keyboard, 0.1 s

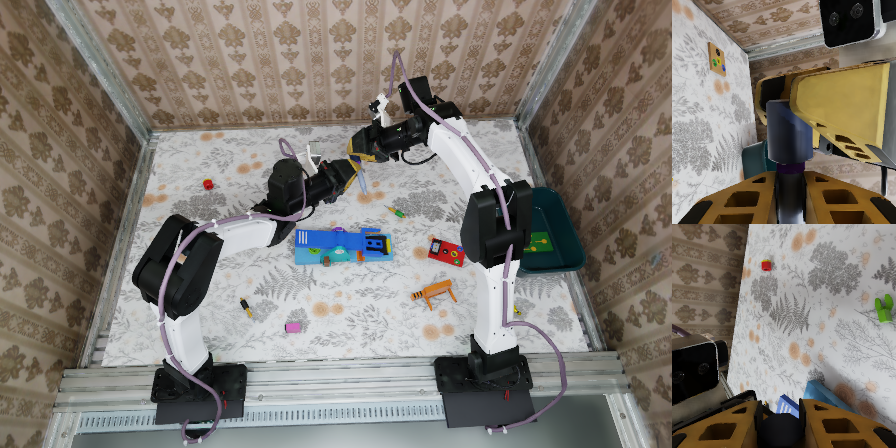R 24 723 599, -84 53 9, 54 80 25, 21. L 24 730 553, 82 11 56, 20 -97 -10, 12. Camera 939, -2 87 49, 100 2 0

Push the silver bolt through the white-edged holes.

R> f1 x13 L> x12
